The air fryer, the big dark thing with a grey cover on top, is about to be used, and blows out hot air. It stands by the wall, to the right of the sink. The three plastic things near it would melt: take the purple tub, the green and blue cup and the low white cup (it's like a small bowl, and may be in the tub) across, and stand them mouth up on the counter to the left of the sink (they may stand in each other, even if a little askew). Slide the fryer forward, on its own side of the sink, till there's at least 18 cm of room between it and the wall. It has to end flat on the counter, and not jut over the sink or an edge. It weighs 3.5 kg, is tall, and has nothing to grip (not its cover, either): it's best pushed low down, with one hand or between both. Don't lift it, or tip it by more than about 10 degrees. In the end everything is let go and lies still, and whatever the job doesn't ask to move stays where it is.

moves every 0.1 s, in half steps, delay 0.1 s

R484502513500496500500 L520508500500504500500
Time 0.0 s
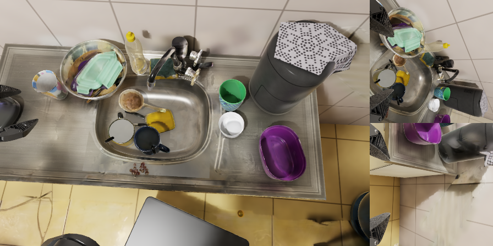C573 R642700240504559581600499496093e568694161 L403667314566556550560501420093e387666212

R469502527500494500500 L539516500500506500500
R442504553498488498493e500496480 L575528497500512500494
R425504571497482496493e507494474 L599538496502516502494e509510484
R403508582495476497488 L622546495502518502489e511512485
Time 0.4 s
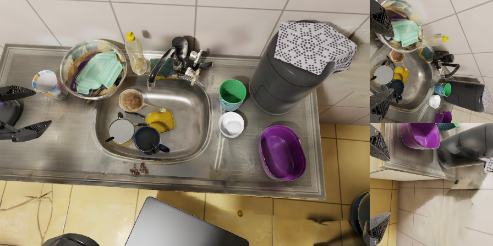C573 R633701249498560580600498504088e568694161 L416672315569556546554502416089e389668211

R396508591497476496491 L629556490498520502491
R391506596497474496489e522496508 L637556490500522500489
R391504596498474498492e535494513 L637552492500522500492
R391504594497474496489 L637552492500520502489
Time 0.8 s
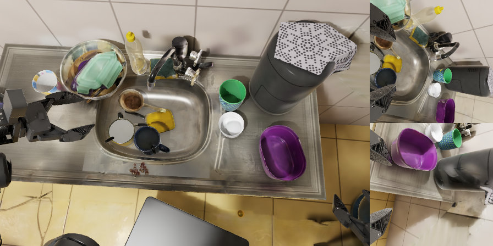C573 R615704266488562578598497518077e571694162 L439682314573557538544503410078e391671211

R391504596497474496492 L637552492500520502492
R393506596498474498489 L639552489500520500489
R395510595498476498492 L637552490500520500492
R395510595497476496489e527490572 L637552490500520502489
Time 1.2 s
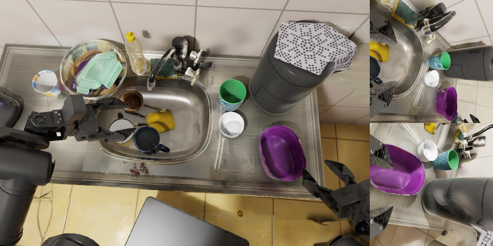C573 R593705285476563574594495535066e575693172 L466693313577557529533504406066e394674217

R393508596495476497492e527486580 L637552490500518502493
R399510593495476497489 L637552490500518500490
R398508597498476498492 L635552490500518500492
R397510595498476498489 L635552490500518502489
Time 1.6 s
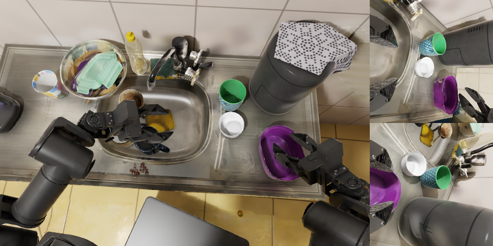C573 R572706304465565567587495550054e578691189 L493703312579558521522505403055e399678230

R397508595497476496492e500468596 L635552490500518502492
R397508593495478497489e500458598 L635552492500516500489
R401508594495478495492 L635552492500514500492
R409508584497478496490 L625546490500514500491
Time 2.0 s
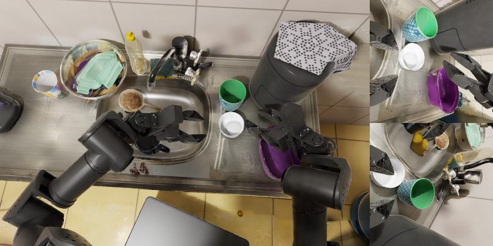C573 R548708326455568558576495565040e576684210 L523716312580559512510507401041e413683244

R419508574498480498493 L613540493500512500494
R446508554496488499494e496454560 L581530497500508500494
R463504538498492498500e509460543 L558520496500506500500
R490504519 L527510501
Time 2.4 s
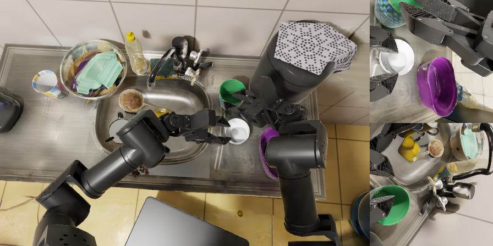C573 R534709338449568552568495573033e573676222 L541723311581559507504507400034e425687250

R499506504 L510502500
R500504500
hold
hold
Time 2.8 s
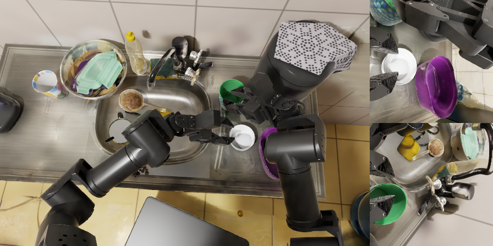C573 R534709339449569552568495573033e574674224 L542723310581559507503506400033e427687251

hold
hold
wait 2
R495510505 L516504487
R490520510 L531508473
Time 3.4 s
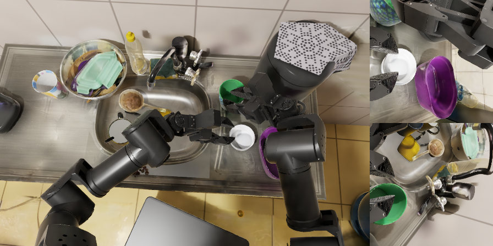C573 R534710339450569552568495573033e573674225 L543723311580559508504507400033e428688251

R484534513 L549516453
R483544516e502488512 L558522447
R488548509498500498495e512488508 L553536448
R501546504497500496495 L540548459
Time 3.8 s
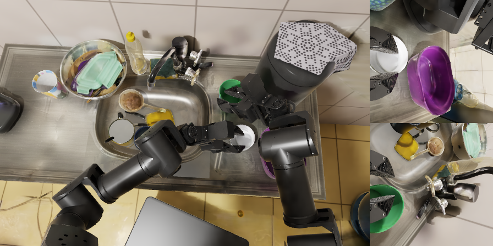C573 R530717342449569552568495573032e572673226 L552726303581558508504508400033e433690248

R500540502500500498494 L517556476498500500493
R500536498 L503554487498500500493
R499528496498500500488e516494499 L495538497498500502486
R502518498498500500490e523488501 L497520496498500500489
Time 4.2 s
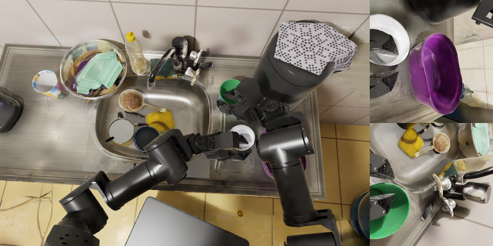C573 R530724342449569552568495573025e572673226 L556736299581559507504507400026e436692245

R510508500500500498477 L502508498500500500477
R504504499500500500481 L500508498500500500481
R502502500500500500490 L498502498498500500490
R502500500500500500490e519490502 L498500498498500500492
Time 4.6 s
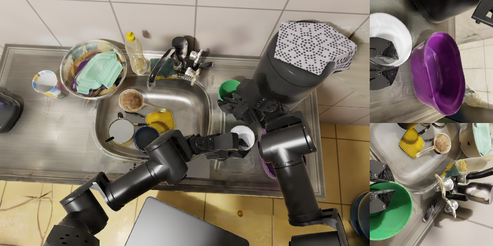C573 R530725343449569551568495573010e575671226 L556737299581558507503508400010e436692245

R502484500500500500490e526484505 L498486498498500500492
R506470499 L498472498498500500492
R500438502 L500448500
R495416503 L500432502
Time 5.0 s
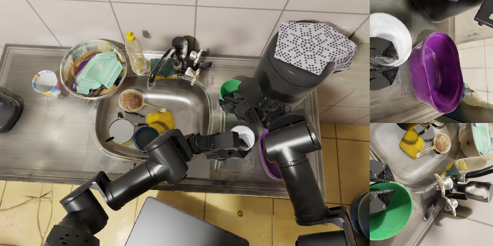C573 R531721341450570550568496573010e578669227 L555733299580559506504506400010e436692246

R497404507 L502434502
R497402505 L502444502
R499420504e524466515 L500470500
R499434504e523466514 L500488502
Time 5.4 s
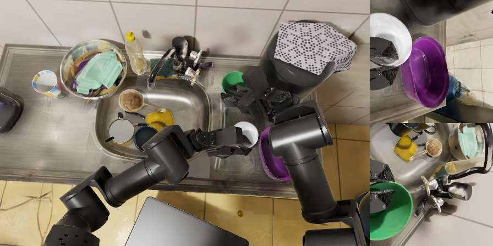C573 R530706342449570551568496573010e581665230 L556723299581559507503506400010e436691248

R503466504
R496484503
R496496499
R496496499
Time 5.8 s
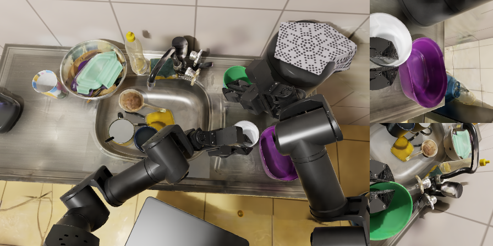C573 R531700343450570551568495573010e583661231 L556722299581558507503507400010e436691248

R496496499
R496496499
R498496498
hold
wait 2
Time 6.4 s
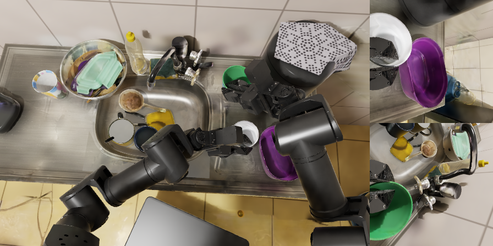C573 R530700342450569551568495573010e584661230 L556722299581559507503506400010e435691247

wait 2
R511500485500498500491 L477498499
R524500470500494500491 L457498499502498500492
R546502445500490500491 L420500500502496500492
R559500429500486500491 L395500495500494500492
R573502411500482498491 L369502501500492502492
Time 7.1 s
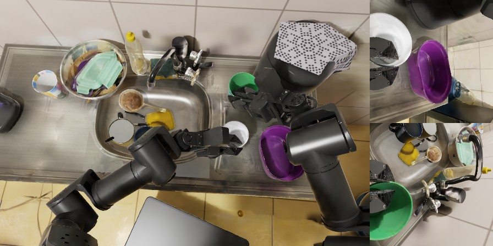C573 R538700331446569547562496578010e594662222 L541722299581558509506507400010e424689242

R580498404502480498491 L363500498500492502492
R585500398502482500491 L355500500500490502492
R585502398500482500491 L354500498500490500492
R585502398500480500491 L351502500500488502492
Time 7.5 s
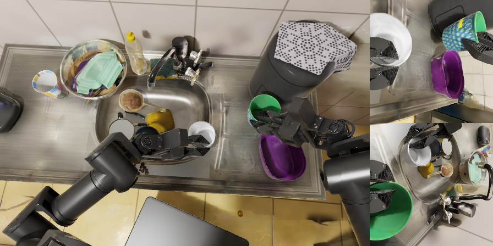C573 R553700313440569540551495586010e608662206 L517721298581558512510507401010e407684230

R585500398500480500491 L351504500500488502492
R580514406500484498491 L351502500500486502492
R574524415500486498491e522494422 L349506501498482502492
R542554448498492500491e499516455 L349506501498480502492
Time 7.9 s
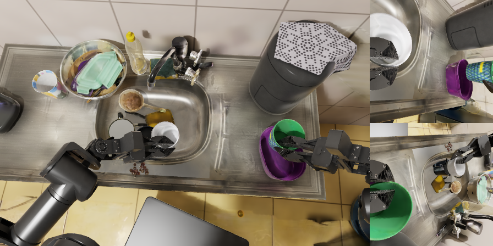C573 R569701293435569531538494592010e618658189 L488720298579558519518507402009e394674212

R518580488 L349506501498480502492
R504590497 L349506501500478502492
R504586497 L349506501500476502492
R505566497 L349508499498474502492
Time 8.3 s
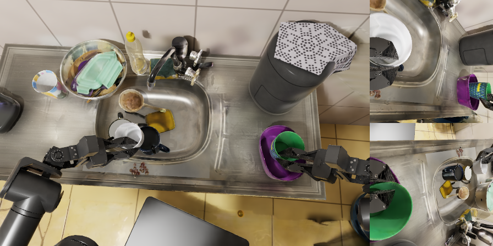C573 R572715289434569530535494593010e616662184 L458720298576558529531507405009e392668196

R504548499 L349506499498474502492
R504526501500500500517 L349506499498470500492
R504516499498500500517 L349506499500468502492
R504506501498502500513 L350506497500466502492
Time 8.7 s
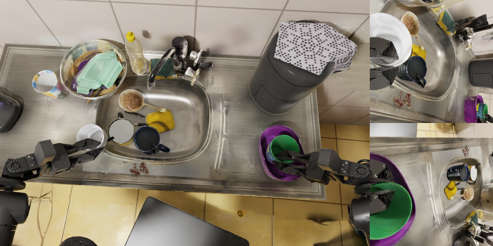C573 R572723288434569529535494593016e614665184 L429721298569558543548507413009e395664186

R504500501500502500505 L352506496500462500492
R504478501 L352506496498460500492
R502460500 L352506498498460500492
R507428505502502500500e507490496 L355506500500462500492
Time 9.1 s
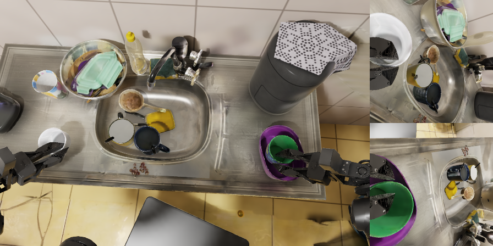C573 R572720288434569529536495593025e615664183 L395722298553559561572507431009e397664182

R514408509502506500500e511484496 L356508497500462500492
R552420522505524503496 L365514498500464502492
R586444529508538507500 L373520498500466502492
R606468529506546507491 L414544500500478500492e493510524
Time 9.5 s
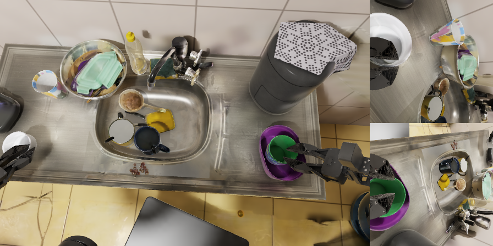C573 R582705292438567541551494586022e617661180 L367724298536559573587507451009e397666185

R606478529506548507493 L451564500500488500492e496516527
R608490529506550507490 L483562497
R610500528504550509493e484526481 L498550498
R612512526504550509493e478536490 L500528500500498500518
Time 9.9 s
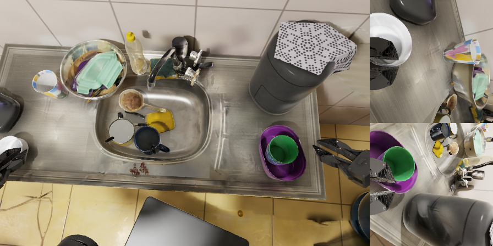C573 R601702298451562561575495566013e618661175 L361734298532559574590507456009e397669189

R610516528506550511500 L500514500500500500518
R599520524504544509500 L500504498500500500515
R590520520502540508500 L500504498500500500506
R564514515501528506494
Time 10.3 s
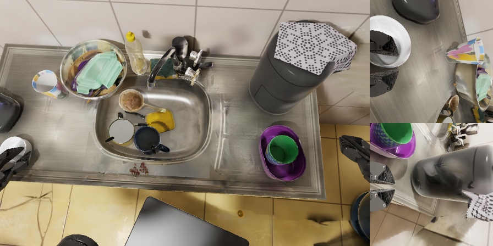C573 R622704303471558576593498537006e614667174 L361736298532558575590507456025e397670190

R547512511503520505494
R526508505501512504500e487514507
R510506500
R504502499
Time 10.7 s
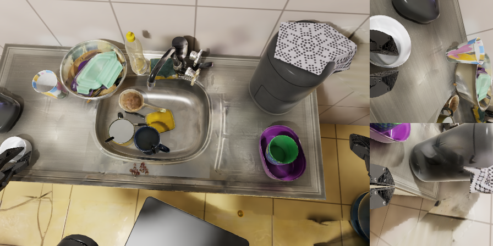C573 R629706305479556580597500526000e612670176 L361737298532558575590507456026e397670190

hold
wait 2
L500480500
L500458500
L514426499500502500500
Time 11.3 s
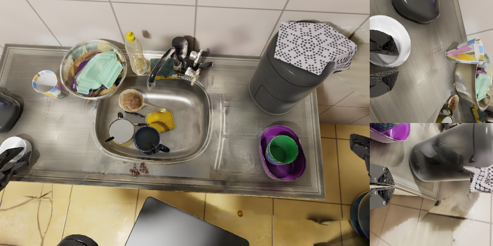C573 R629706305479556580597500526000e611670176 L361735298532558575590507457026e397669189

L528408496500506502500
L572424491501514504500
L607450486500520502500
L633472482500524500500
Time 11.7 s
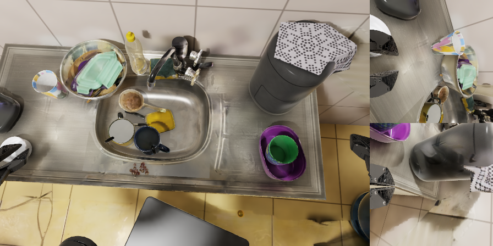C573 R630706305479556580597500526000e611670176 L372720297536559573587508451026e398664181

L640482483500526502500
L643488480498526502500
L643488480498526500500e502462469
L645488480500526500500e493458475
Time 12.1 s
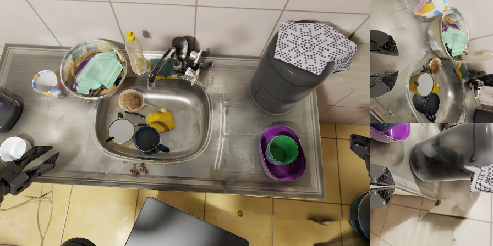C573 R630706305479556580597500526000e611670176 L399716293547559565577509437026e402660173

L647490478498526502500
L647488478498526502500
L647488480500526500500
L645490480500526500500e472474512
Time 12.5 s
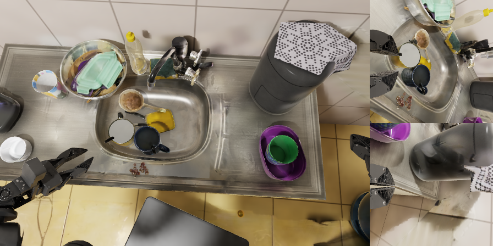C573 R630706305479556580597500526000e611670176 L432714289558560555563510423026e400654171

L647490480500524500500e462476524
L648494473498524500500
L648492475498524498500
L649490479500524498500
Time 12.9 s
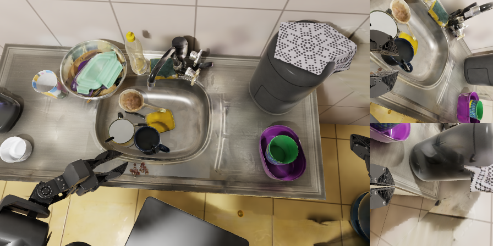C573 R630706305479556580597500526000e611670176 L457713286564561546552510415026e395653176

L651490479500524500500
L652490476500524500500
L653488478502524498500
L650490477502522498500
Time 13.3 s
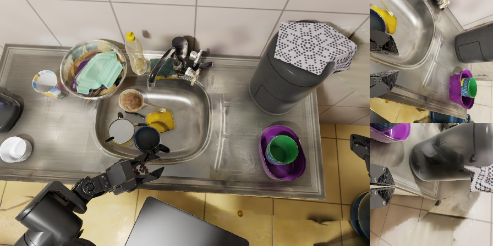C573 R630706305479556580597500526000e611670176 L489713282570562535537510408026e392665197

L648492477502522498500
L650490477502522498505
L650494477500520500505
L650496477500520500500
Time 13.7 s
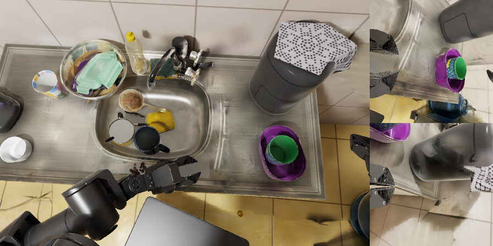C573 R630706305479556580597500526000e611670176 L518713279573563526526510404030e403681222

L650494477502520498500
L647498478502518498500
L645500478500518500500
L643502478500518502500
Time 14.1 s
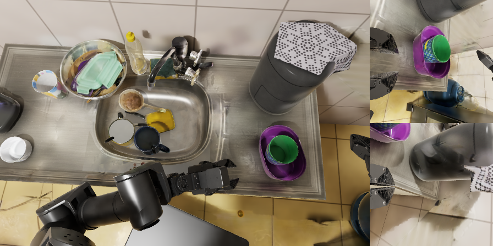C573 R630706305479556580597500526000e611670176 L548713275577562517513510401031e428691240

L643502482500516500500
L629504481500514500500
L615504484500514502500
L583502487500510502500
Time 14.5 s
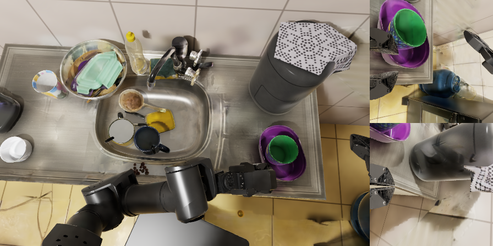C573 R630706305479556580597500526000e611670176 L575714271578563508503510401031e450691249

L556500494500506500500
L526502497e516488519
L506502499e501492516
L497502505
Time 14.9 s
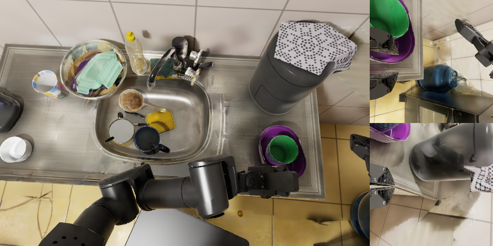C573 R630706305479556580597500526000e611670176 L582714270578562506500510400031e458689253

hold
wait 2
L515514501
L529526502500498500500
L531544500500496502500
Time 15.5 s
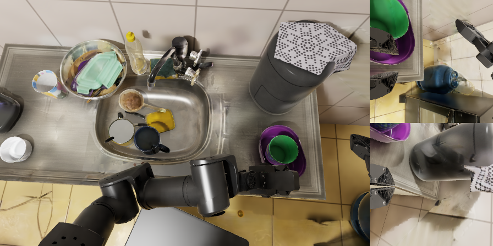C573 R630706305479556580597500526000e611670176 L584715271578562507501510401031e458689253

L528556498
L516560497498498502495
L502554498500498502495
L499534496500500500487e488498511
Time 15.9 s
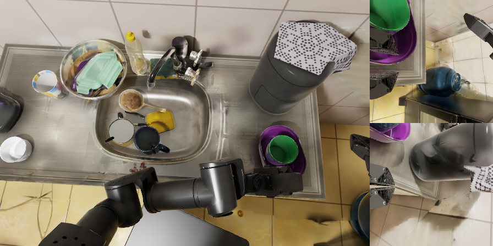C573 R630706305479556580597500526000e611670176 L589726271578562509503511401028e460689251

L497522496498500500489e490494519
L497508505500500502477
L498506500500500502481
L498502498500500500490
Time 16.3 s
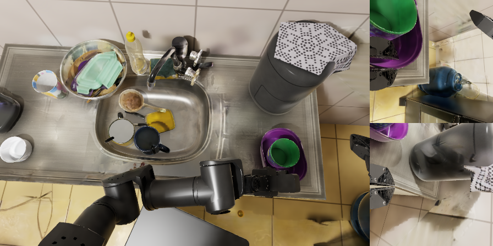C573 R630706305479556580597500526000e611670176 L588729271578562509503510401010e459689253

L498500498500500500493
L498486498500500500493e499492516
L498472498500500500493e502488520
L501446504
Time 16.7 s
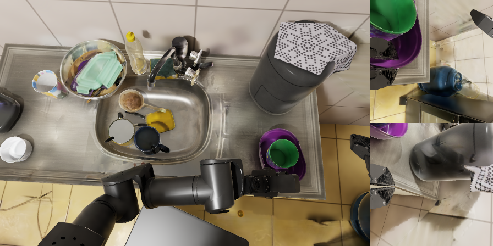C573 R630706305479556580597500526000e611670176 L588727271577563508503510401009e459688254

L504430501
L507430503
L507440503
L502468502
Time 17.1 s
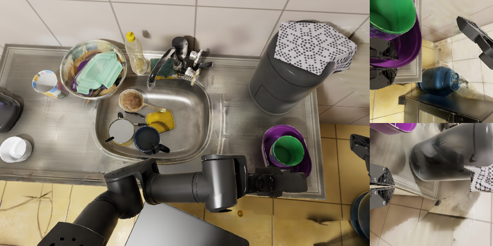C573 R630706305479556580597500526000e611670176 L588717271577563508502510401009e461686257

L504484501e504492509
L502496500e502494510
L501496504
hold
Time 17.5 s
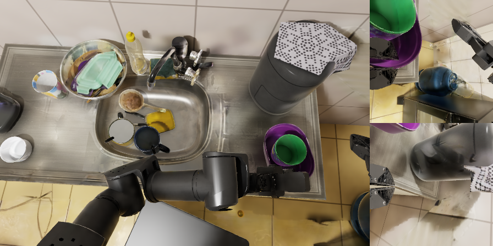C573 R630706305479556580597500526000e611670176 L588714271578563508503510401009e462685258

hold
L481498506500498500493
L462498512
L430498525500492500493
L405498532500488500493
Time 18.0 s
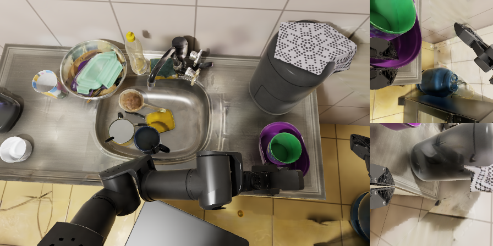C573 R630706305479556580597500526000e611670176 L583714273577563510504511401009e457686258

L383498537500486500493
L374496541500486500493e385498489
L368496542500486500493e378490485
L367496546500486500493
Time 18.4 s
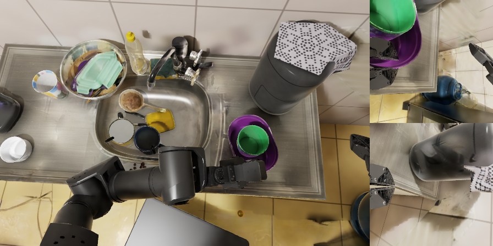C573 R630706305479556580597500526000e611670176 L556713281576563518514510402008e433686254

L365498540500484500493
L365498540502484502493
L365498536500484502493
L365498538500484500493
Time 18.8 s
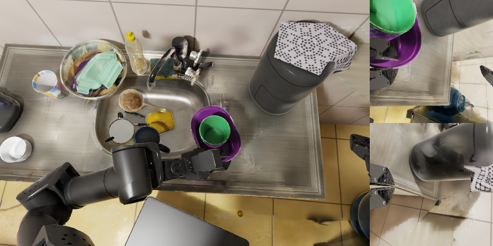C573 R630706305479556580597500526000e611670176 L529712289574563525525510404008e408679245

L363500537500484500493
L358504534500482502493
L359504529501482504493e418428403
L359506527499482504493e441438392
